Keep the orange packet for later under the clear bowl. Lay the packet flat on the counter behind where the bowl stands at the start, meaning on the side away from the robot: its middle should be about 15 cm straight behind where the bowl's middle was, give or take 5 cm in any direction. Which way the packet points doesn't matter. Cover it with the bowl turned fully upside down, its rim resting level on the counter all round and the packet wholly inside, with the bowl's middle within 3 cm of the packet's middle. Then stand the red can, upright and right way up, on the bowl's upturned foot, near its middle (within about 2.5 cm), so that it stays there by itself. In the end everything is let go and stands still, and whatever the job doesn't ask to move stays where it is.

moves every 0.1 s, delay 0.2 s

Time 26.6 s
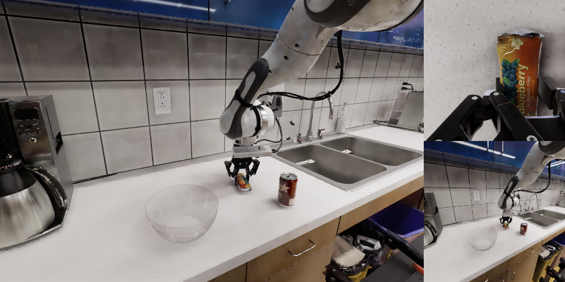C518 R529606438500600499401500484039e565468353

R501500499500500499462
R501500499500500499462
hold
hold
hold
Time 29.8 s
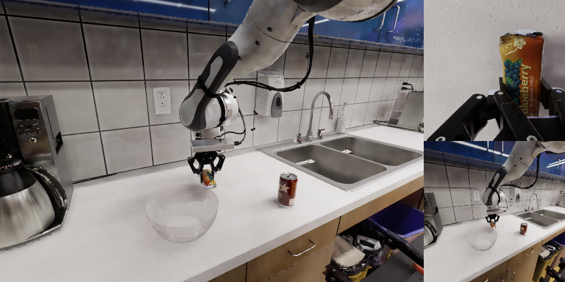C518 R492595424502600500403502477039e551466343

R457499492499498502490
R452499491499498502490
R460499493
R458502492500498502490
R457503491
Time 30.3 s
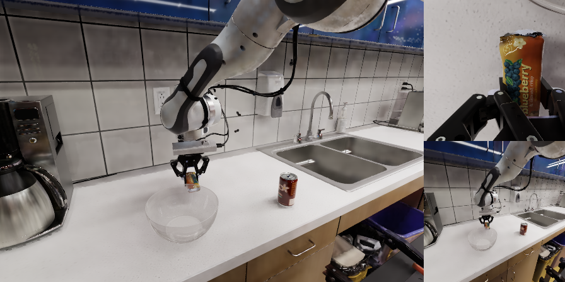C518 R478596419502600500403502475039e545471341

R455504490499498502490
R460503492
R469509493
R478513496
R484515497
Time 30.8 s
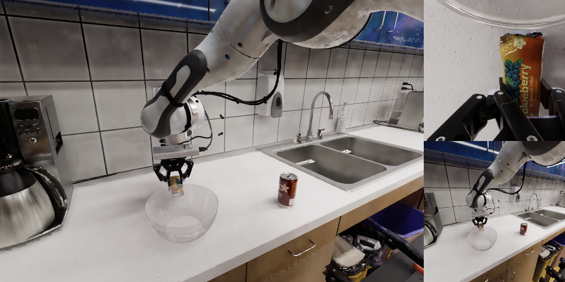C518 R467597415502600500404502473039e540477339

R487514497
R488511498
R487508498
R487506498500499502490
R487505498
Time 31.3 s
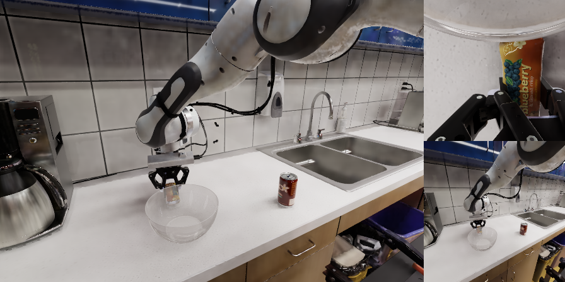C518 R464604413503600499404503473039e538483339

R487505498
R488504498
R489502500500500503490
R491501500500500503490
R491501500
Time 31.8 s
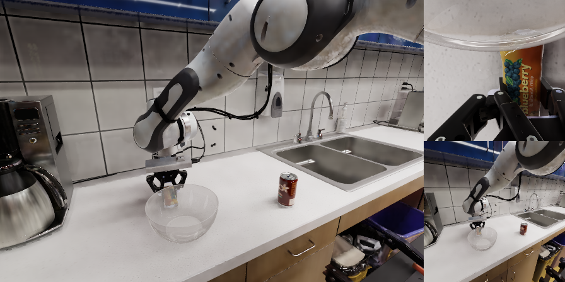C518 R462606412503600500404503473039e537485339

R492501500
R492501500
R492501500
R494501501
R496501501
R499501501
hold
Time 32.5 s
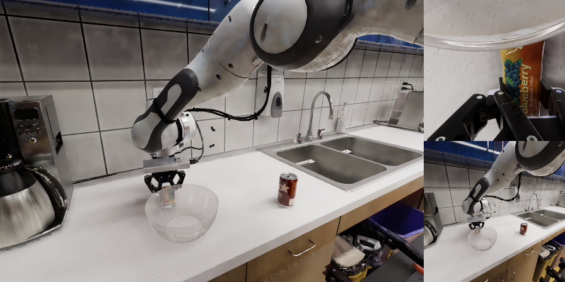C518 R460606411501600500404501472039e537485339

hold
hold
hold
hold
R501501500500499500520
R501501500500499500520
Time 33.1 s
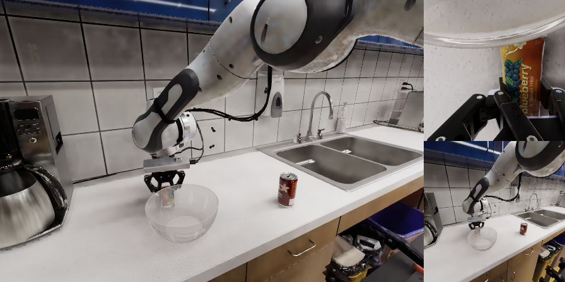C518 R460606412501600500404501473038e537486339

R501501500500499500520
R501500500500499500512
R500497500
R500496500
R500496500
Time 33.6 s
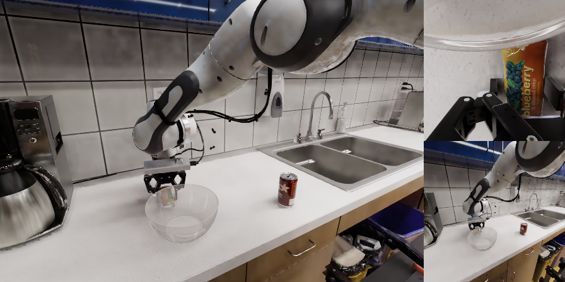C518 R460607412501600500404501473059e537486339

R500496500
R500496500
R500497500
R500497500
R500497500
R500484500
R500472499
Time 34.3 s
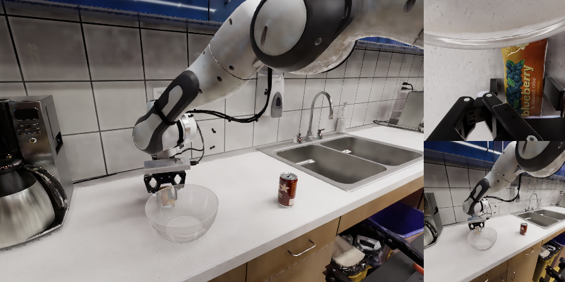C518 R460607412500600500404500472059e538486339

R500453496
R502438490
R503433475498505495493
R503433461498509492493
R502447450498513490489
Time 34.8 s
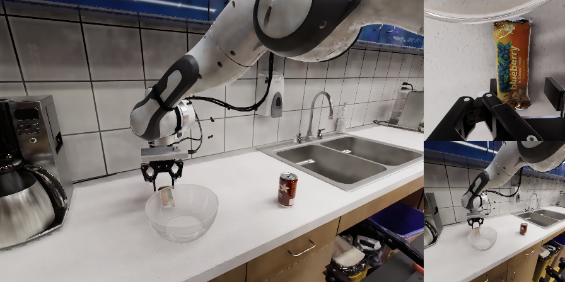C518 R457595414499600502404499472058e538480338

R502461446500514489495
R504474449501514489500
R505482452501513489495
R506486455501513490495
R507487461502512490500
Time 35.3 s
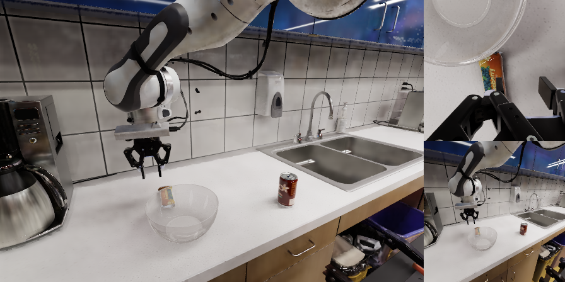C518 R453577398506600500402506483045e537466330

R508489469502511492500
R509492474502510492500
R510495478502509493500
R510497481502508493500
R510498483501507494500
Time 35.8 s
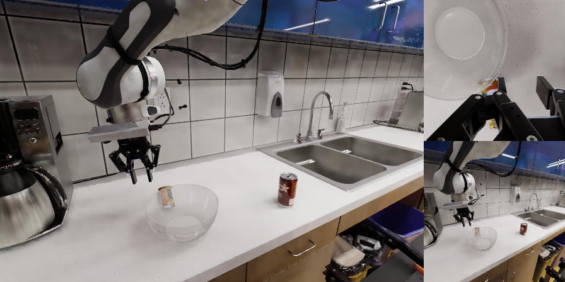C518 R451574384513599499401513493041e535462323

R510498486501506495500
R509497487501506495500
R509497488502506495500
R509497488502506495500
R508496488502505495500
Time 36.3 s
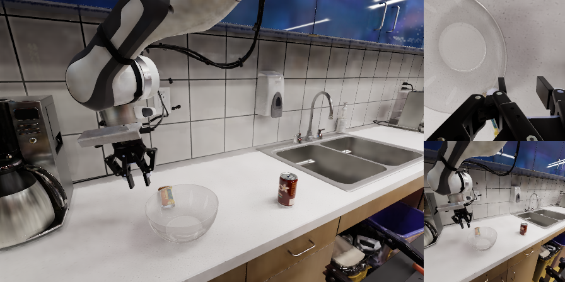C518 R450574379516599498401516498041e533462321

R509496491502504496500
R510496494501504496500
R511496496501503497500
R511496498501503497500
R510496497501503497500
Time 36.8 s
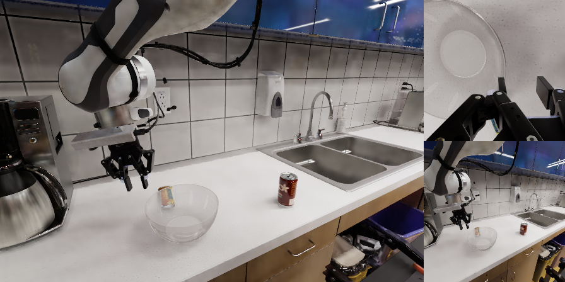C518 R450574377518598498402518500041e533462320

R509496497501503497500
R508496497501502497500
R505497497
R503498498
hold
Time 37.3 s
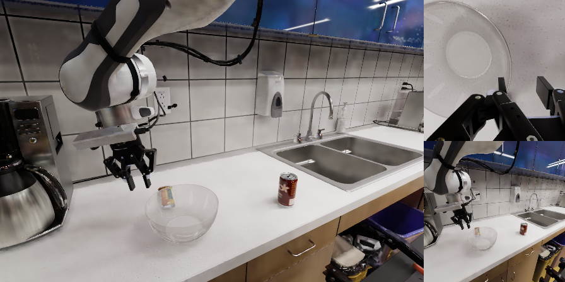C518 R452573376520598499402520503041e533461319

hold
hold
R499501501
hold
R498501501
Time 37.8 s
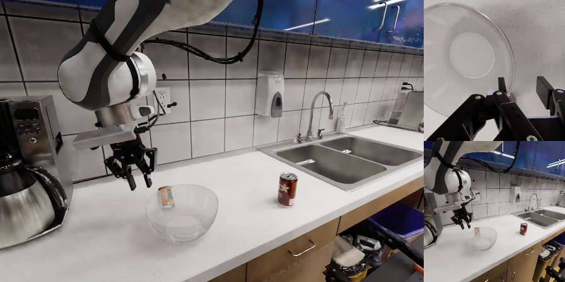C518 R453573376521598499402521503041e533460319

R498501501
R498501501
R498501501
R498501501
R498501501
R498501501
R498501501
R498501501
R498501501
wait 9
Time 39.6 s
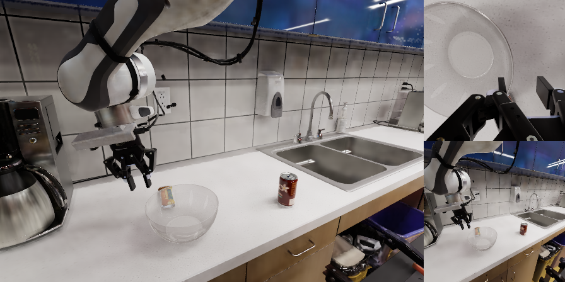C518 R452573376521598499402521503041e533461319

R503509500
R505519500
R507531501
R508540501
R507542501
R507539501
R505531501
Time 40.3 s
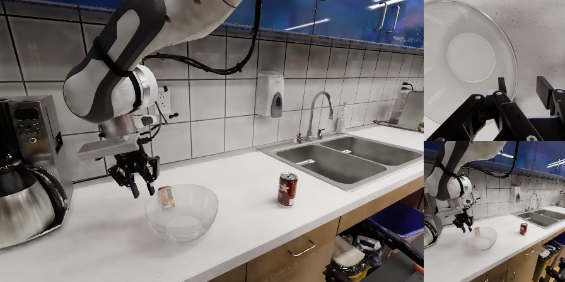C518 R455583377522597498403522503041e532465320

R504523501
R502513500
R501505500
R500501499501500503460
R500500499501500503460
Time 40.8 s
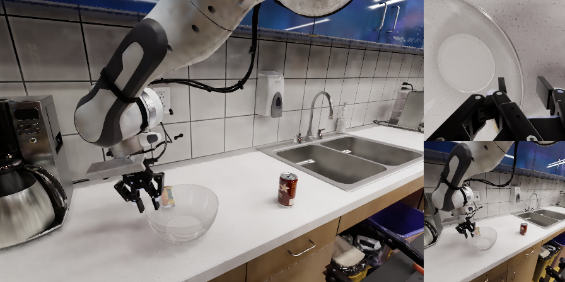C518 R456592377523597498403523503041e530469321

R501500499501500502463
R502500499501500502474
R502499498500500502484
R502498498500500501494
R502497498
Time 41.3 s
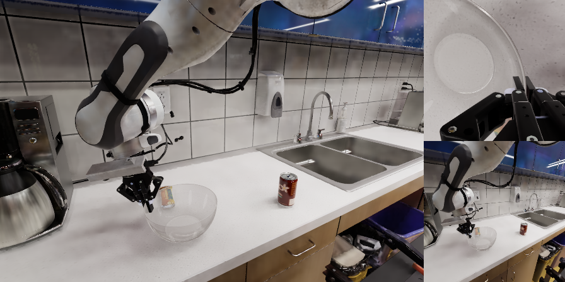C518 R456592377521598499402521503004e530469321

R502497498
R502497498
R501497499
R500498500
R499498500
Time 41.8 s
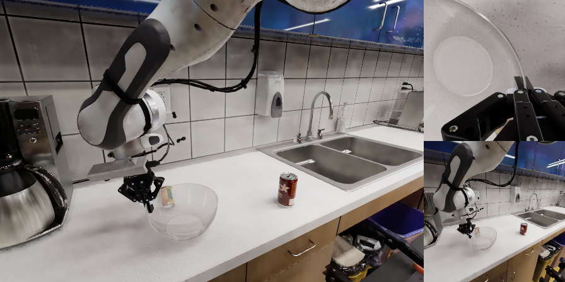C518 R457592377520598499402520503004e531467321

hold
R499493500
R500487500
R495468503500499506497
R491450506499499512497
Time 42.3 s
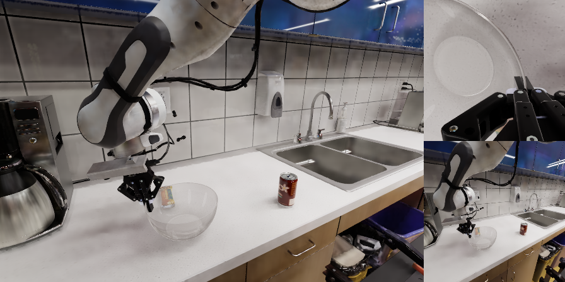C518 R456591377520598499402520503004e532466321

R488439509498499520497
R488434510497499524497
R491438509497499526497
R493444508498499526497
R493452507498499527497
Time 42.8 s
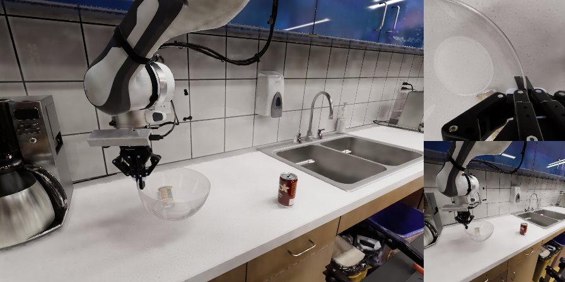C518 R450571382497600499400497502003e540454322

R493457507498499527497
R495462508498499527497
R496465511498499526497
R497468513498499526497
R498470514499500526497
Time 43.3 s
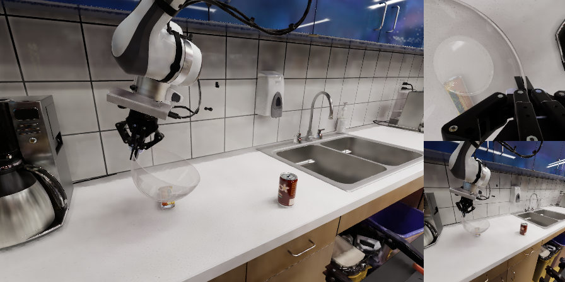C518 R446555385465594496406465500003e553443324

R498473516499500527497
R499476516499500527497
R500480518499500527497
R500482520498500527497
R499487523498501527497
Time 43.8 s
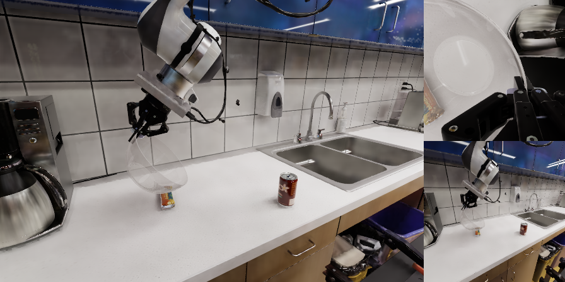C518 R445543389436576493424435499003e565440330

R497491525498501528497
R497495527497501529497
R496497527497501530497
R496498528496501531497
R496498531496501532497
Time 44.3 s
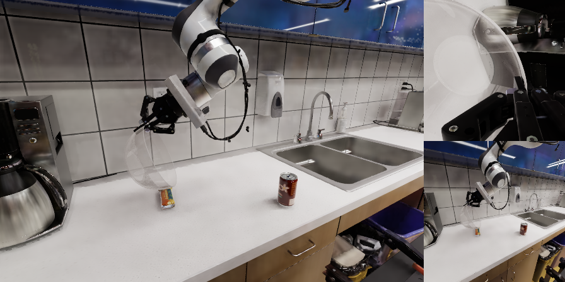C518 R447538393415553490447415498003e577443340

R496500534495501533497
R497503536495502534497
R498510537495503534497
R499516538495503534497
R500524539495503533497
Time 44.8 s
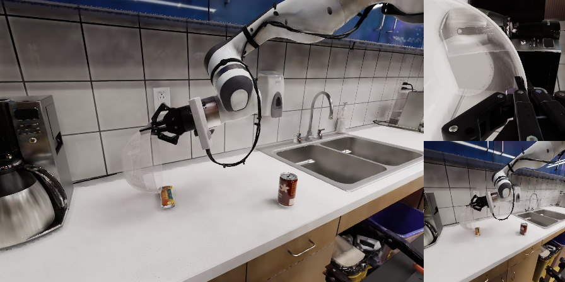C518 R449540397403521485479402498003e589458353

R501533539495503533497
R502540536496503528497
R502543532496503523497
R500541527497503518497
R498537523498502513497
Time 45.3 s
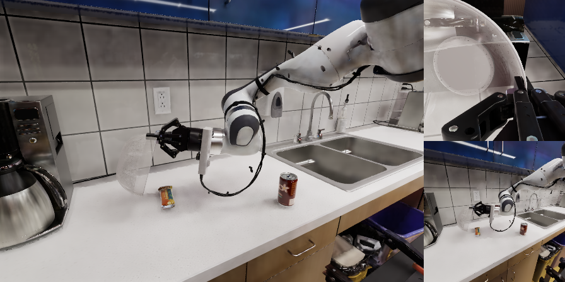C518 R451546403402485484515401503003e594482364

R497532519499501510497
R498527516499501507497
R499525513499500505497
R500525511
R500526509e481516498
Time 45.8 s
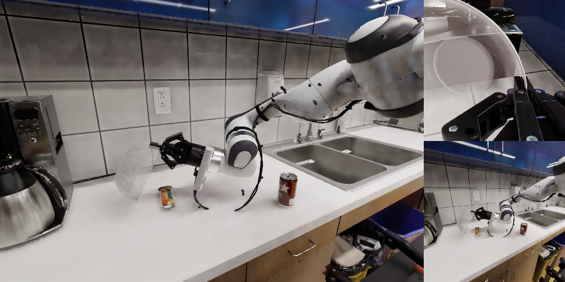C518 R451553408406470486529405504003e592499366

R501528508e480513498
R500528507
R500523508
R500518509
R501516509
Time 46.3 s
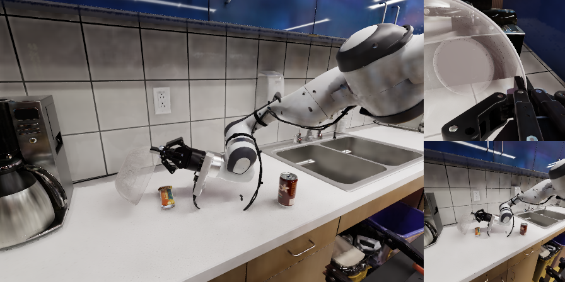C518 R451557408406469485531405504003e589502365

R502515509
R502516509498502500497
R502516509498502500497
R501514507
R500509505
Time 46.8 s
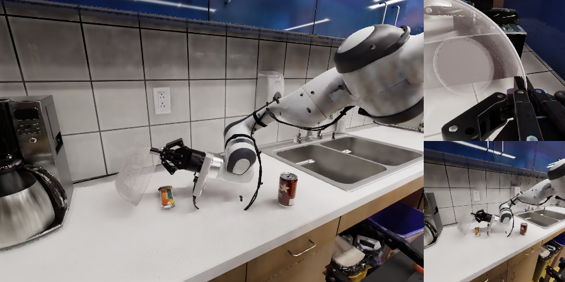C518 R451559409406469485531405504003e588502365

R499505503
R499504502
R499503501
R500503500
R500503500
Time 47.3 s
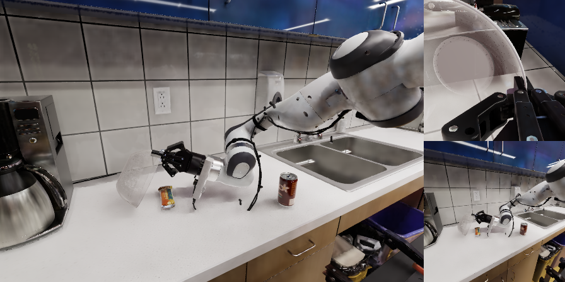C518 R451561410406468487532405504003e586504365

R501503500
R501503500499500499514
R501503500499500499509
R500503500499500499508
hold
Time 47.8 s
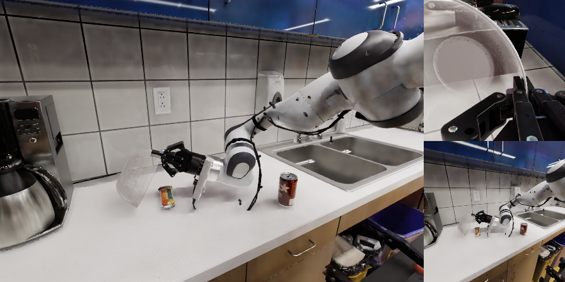C518 R451561410406468487532405504015e586504365

R499498500
R499497500
R499497500
R499497500
R499497500
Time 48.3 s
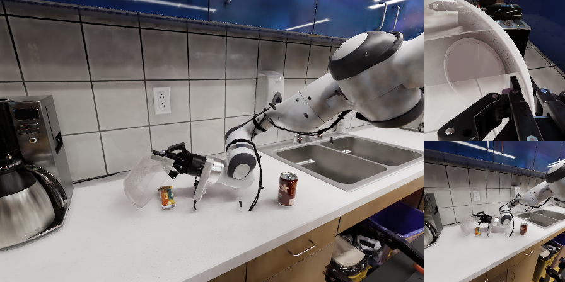C518 R451562410406469487531405505013e586505365

R499497500
R499497500
R500493500501500494510
R500489500502500489510
R503491499503499481519
R508494496503499476511
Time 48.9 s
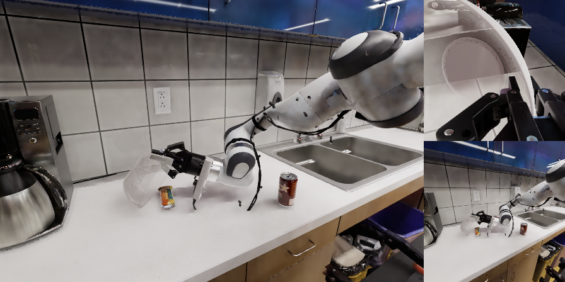C518 R450562411405471488529404504023e586501365

R512499494504498472521
R515503492504498471512
R516508490504498470523
R515513489504498469513
R511516488504498468526
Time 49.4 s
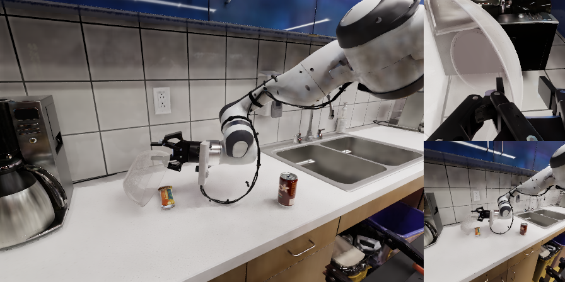C518 R449561413401497488503400501046e585488364

R507517488505497468517
R506519488505496468530
R507520490505496468523
R517521493504497471513
R525521496504498473500
